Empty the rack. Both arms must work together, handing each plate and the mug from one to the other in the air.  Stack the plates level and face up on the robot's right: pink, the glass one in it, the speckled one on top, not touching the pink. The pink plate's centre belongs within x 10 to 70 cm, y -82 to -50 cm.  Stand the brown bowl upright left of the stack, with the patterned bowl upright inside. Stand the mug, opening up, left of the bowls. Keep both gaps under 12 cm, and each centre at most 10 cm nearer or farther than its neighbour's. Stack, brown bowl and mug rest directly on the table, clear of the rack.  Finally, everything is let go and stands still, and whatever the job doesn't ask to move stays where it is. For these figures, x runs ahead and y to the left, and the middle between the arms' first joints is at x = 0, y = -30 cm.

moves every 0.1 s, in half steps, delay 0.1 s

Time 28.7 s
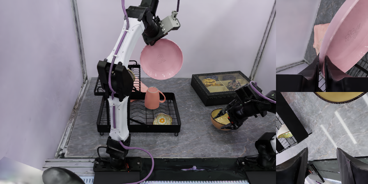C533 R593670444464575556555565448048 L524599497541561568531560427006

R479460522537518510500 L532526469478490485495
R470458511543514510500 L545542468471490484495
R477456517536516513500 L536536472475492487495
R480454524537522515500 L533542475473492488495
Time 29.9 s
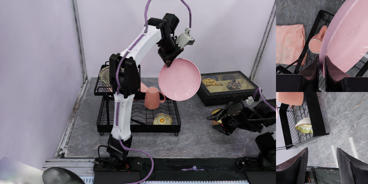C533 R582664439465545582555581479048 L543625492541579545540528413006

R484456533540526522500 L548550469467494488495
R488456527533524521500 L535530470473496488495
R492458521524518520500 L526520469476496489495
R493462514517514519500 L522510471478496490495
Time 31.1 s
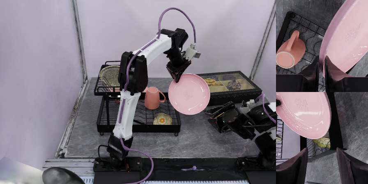C533 R580658443473524593544589490048 L553644489540588526545505411006

L506488473488500492495
L503480472490500491495
L502476473492500491495
L502476473492500492495
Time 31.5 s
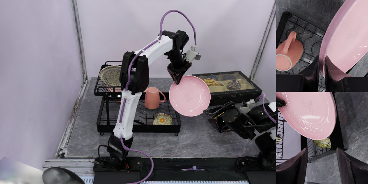C533 R580658443473523593544589490048 L554646489540589523545503411006

L502476473492500492495
L499476477493500494495
L498478479496500495495
L496478485
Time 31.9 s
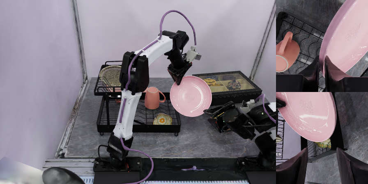C533 R580658443473523593544589490048 L555646487541589521546499411006

L496478491
L496478495
L497480499
L498488501
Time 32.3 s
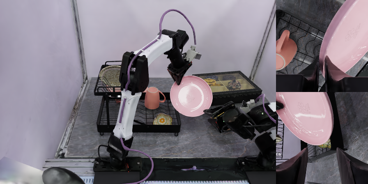C533 R580658443473523593544589490048 L555644486542588520546498411006

hold
L499504503
L501508502
L501508502
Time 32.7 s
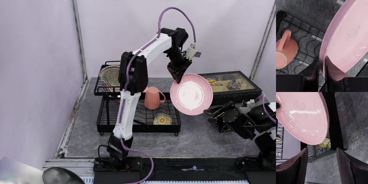C533 R580658443473524593544589490048 L554642485543588521546499411006

L501508502
L501508502
L501506502
L499506503
L501506502
L499506503
L499506503
L499506503
L499506503
R496510517497502503500 L499506503
R493522535494502507500 L499506503
R486526554496502511500 L502504504
R474514561496500515500 L502502504
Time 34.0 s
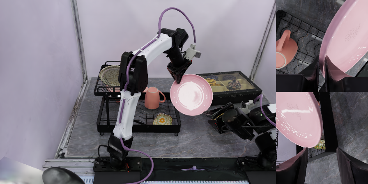C533 R581663446475526593547587488048 L554642485543588520545498411006

R459496552498494516500 L502502504
R452486546501490517500 L502502504
R455482537503488516500 L502502504
R461480532504490515500
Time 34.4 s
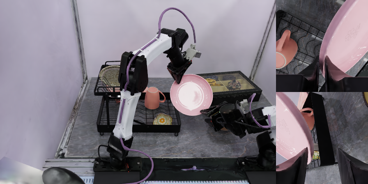C533 R580667455477529593547587484048 L554642485543588520545498411006

R467474520506492515500
R474474511506494515500
R481474506506496513460
R487474506504498514460
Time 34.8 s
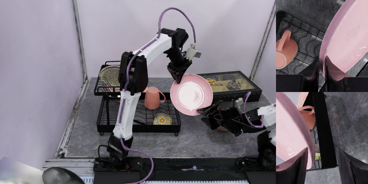C533 R577668457474529592547587486042 L555642485543588521546499411006

R490478507503500512464
R497494503502500504492 L496498502
R497492503502500504493 L496498502
R497494503502500504493 L496498502
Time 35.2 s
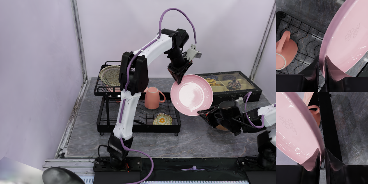C533 R576666457473527592543589487007 L555643485543588520545499411006

R497494503501500502493
R497492503
R498492501
R498492501 L500498496
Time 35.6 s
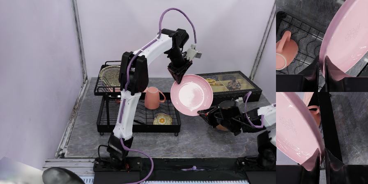C533 R576666458473527592543589487007 L555643486543588521545499411006

R498494501 L500498496
R498494501 L498498496499500498537
R498494501 L499498498500500500537
R498494501 L499498498498500501531
R498492501 L500498496
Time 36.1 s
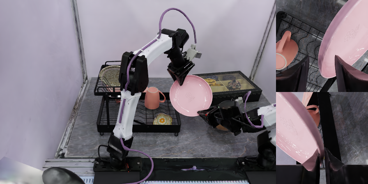C533 R576666458472527592544589487007 L555643486543588521545499411041

R498492501501502506494
R498492501501502506494
R498492501501502506494
R498492501 L488478492
R499492503 L477460488
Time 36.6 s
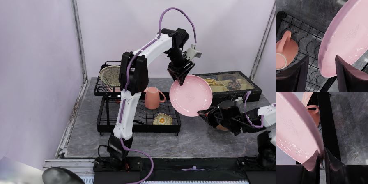C533 R576666458472527592544589488007 L555642485543588521545499411042

R517492510494504507494 L460446482504502505492
R538494517490506507494 L442444477508504509492
R545496518487506506494 L435456476509504516494
R555504518480506504494 L419452474517504519500
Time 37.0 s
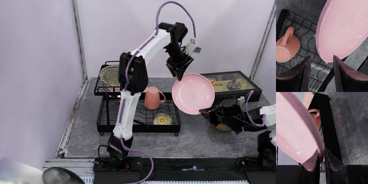C533 R579664460475527593540590485007 L552635483543588522544501410035

R563518515474504500494 L408448474526504519500
R572522517470504500494 L395450473528504521500
R575518512468504503494 L389460474529504522500
R570516507467502505494 L391470479528504525500
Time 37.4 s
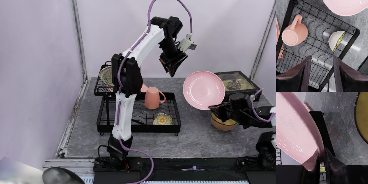C533 R592664465483534592534590473007 L541626479539587530541513410034

R568518501466500506494 L396480481525504528500
R567518495466500508494 L400484484523504529500
R566518491466498508494 L398484485523504529500
R562516487469496509494 L394484482523504529500
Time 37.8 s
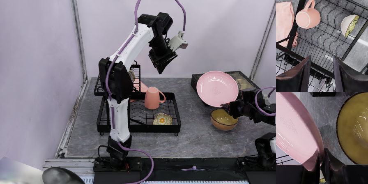C533 R608666469492546589525587458007 L527620475534585541537528411034

R559514481472496510494 L394482480523504529500
R555510476474494511494 L396482479523506529500
R552508474479494511494 L398482480522506530500
R551506472481494512494 L399486482520506533500
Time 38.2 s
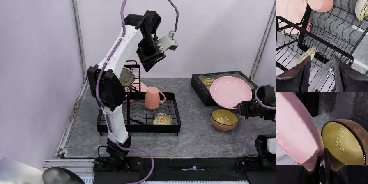C533 R624669468500558581515580443007 L513615470527582551532542415034

R549510468481494512494 L402488483519506533500
R547512467481494512494 L402490483517508534500
R545516463481494512494 L402492485515508535500
R543516462483492512494 L404494484514510538500
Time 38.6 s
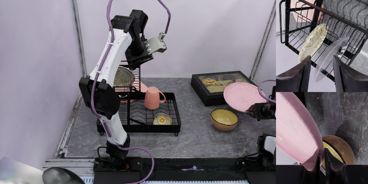C533 R639673464506567574504574433007 L498610467520577560525555421034

R542516460485494511494 L409496487512514538500
R539518459485496511494 L427504492507516541500
R534520462488496512494 L448510500501520539500
R527518467491494510494 L468518507497520534500
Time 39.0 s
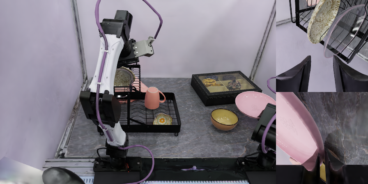C533 R651678457510576564493565424007 L484607463509574567514565426034

R518512475495492509494 L474520511495516528500
R506510484496492506494 L481520510493510520500
R499508492498494505494 L489514509497506512500
R496508495498496505494 L494514507497504508500
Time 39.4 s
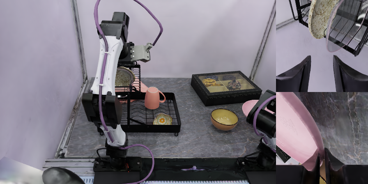C533 R657683452510582557487558420007 L481607464506575566501566425034

R498510494498498505494 L496516506496502506500
R499512494497500503494 L496514506495500504500
R500514496497500503494 L497514508
R500516496497500503494 L497512508
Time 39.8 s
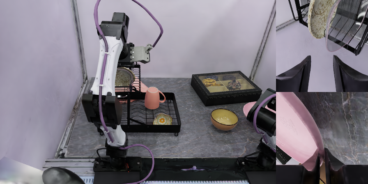C533 R658684451511583555485556418007 L480608463505575566498566425034

R500518496497500503494 L496510506
R498518494498500505494 L496504506
R494514496 L496500506
R489512496501498506494 L498498505
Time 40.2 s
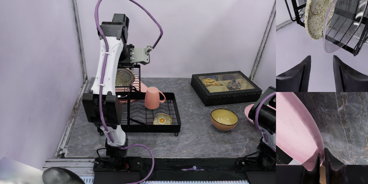C533 R660686450513584552484554417007 L480609463505576564498564423034

R487510499502496506494 L497496503
R485508500502496506494 L499496503
R485508500502496506494 L499496503
R482508499503496507494
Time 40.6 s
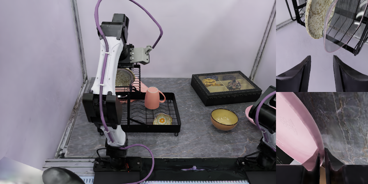C533 R660686450513585551483553417007 L480609464504576565498565424034

R483508501503496507494
R486504502504496505494
R491498504503496503494
R495496504
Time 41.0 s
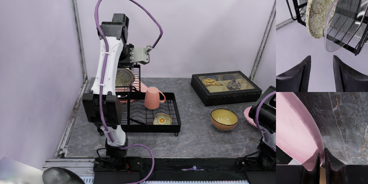C533 R659688450511585551482552417007 L480609464504576565498565424034

R497496503
R499496503
hold
hold
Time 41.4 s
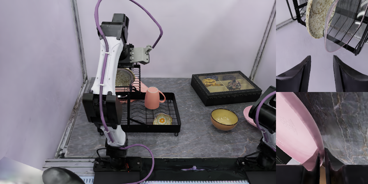C533 R658687450510585552483553417007 L480609464504576565498565424034

hold
R500512500501494502494 L500518511496504502500
R499526498503490503494 L501540523492506501500
R499536498502490504494 L503556533491506499500
R497542497501494502494 L508560540493506499500
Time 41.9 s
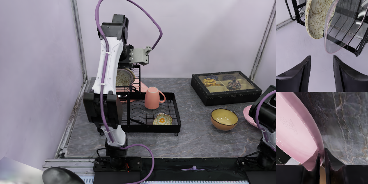C533 R658688450509584554485554417007 L479612465503577563497564423034

R497532499 L511546537498506496500
R503522501 L513536536500506496500
R506512504 L509520522503504497500
R503510503 L508512514
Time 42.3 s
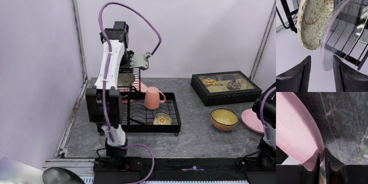C533 R658693449507584553486554417007 L480619470504579561496561421034

R498508501501500502516 L507508506
R497508499499500503516 L507508501
R495508498499500503514 L506508498
R495510493 L507510497
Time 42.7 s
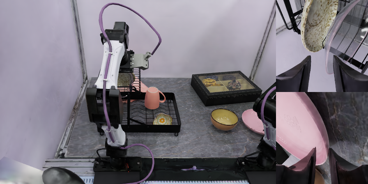C533 R659693451508583555487556418021 L480619472504578562496562422034

R494510492 L505508496
R494510492 L506506498
R494510492 L504502498
R497508493 L502500499501500497466
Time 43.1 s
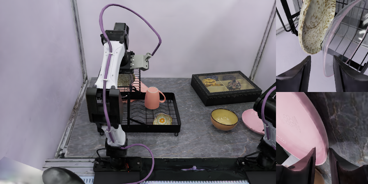C533 R658694450507583555487556418022 L480621472505579561496561421034

R498504494 L502498499499500498466
R500502496 L500500500500500500479
R501502497 L501498506503500501494
R501502497 L499498507501500502494
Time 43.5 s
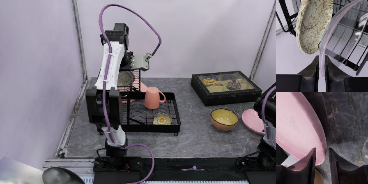C533 R658694450507583555487555418022 L481621471506579561496561421007

L498498505501500502494
R497480484 L498498505
R496458471 L498498505
R492442471496490500524 L498498505
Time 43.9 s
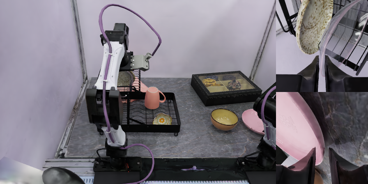C533 R658694449507584553485554417022 L481621471506579561496561421007

R488430481496478500524 L498498505
R461424515496460500518 L499472507
R435424541497450499500 L498446510
R416430553503450497500 L497426508505500502494
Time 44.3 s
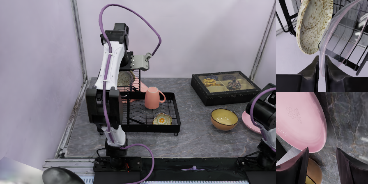C533 R657685447505585552494552415046 L481620471507579560496561421007

R422436551507462495500 L496422502507498501494
R433440546512476493500 L496432495
R453450538510488493500 L495440489506498499494
R452448536515490494500 L499452483506498493495
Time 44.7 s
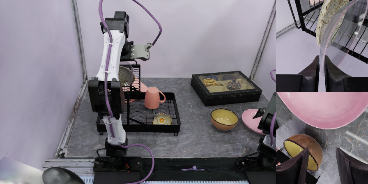C533 R643678454494584554518554418046 L481610476506578562496563422006

R448446535517490493500 L501466478503498488495
R434440539522486491500 L506462478506498482495
R450444536522492491500 L507464482506498482495
R451444532524496490500 L527468482505500476495
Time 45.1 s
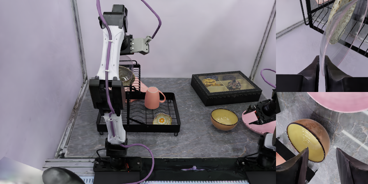C533 R632674456490582557530557424046 L481604476508575566498566425006

R446442532528496490500 L542472482503500471495
R431438532532492488500 L556468483502500464495
R448442531531496491500 L549472483504500468495
R452444525532502493500 L564480481498500466495
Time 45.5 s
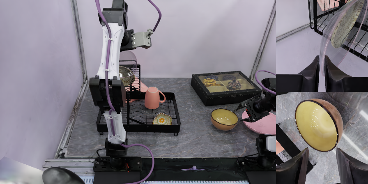C533 R620669457486577563542562433046 L485599477515572568504568427006

R448444520534504494500 L575490481492500466495
R430440515541500493500 L591488483491502465495
R446446516535504496500 L572490485491498469495
R455450517536512498500 L566500482488494472495
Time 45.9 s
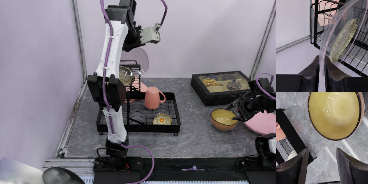C533 R608665455482570569552567446046 L497598477527571565508566425006

R454452513539514499500 L566504482485494474495
R434450504540508498500 L578508484483496475495
R449456507535510500500 L559504486486494478495
R456460510536516502500 L557512486482492479495
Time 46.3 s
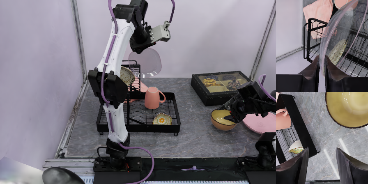C533 R597662451479561576558570459046 L509601477535573559512559420006

R450454506541518504500 L562514487482492479495
R432450494546510506500 L576518489480496478495
R450454500538512508500 L558510493485494480495
R460448508540516513500 L558514497483494481495
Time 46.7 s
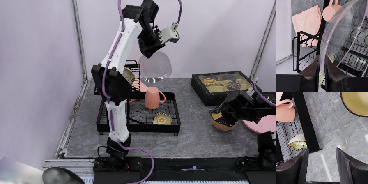C533 R588662447479552583564571471046 L519606477538577551515549414006

R457444507544516516500 L563516495480496478495
R442446497548510514500 L579526492475500476495
R454454498536508513500 L566516491480500478495
R466454512538512517500 L564520492478500479495
